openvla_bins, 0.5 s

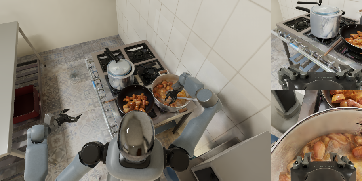R 285 111 1296, -33 69 65, -54 -70 47, 49. L -445 158 1061, 34 -27 90, 90 37 -23, 103. Camera 1210, 2 -57 -82

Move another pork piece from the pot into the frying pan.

124 137 137 128 128 128 121 128 128 128 128 128 128 255
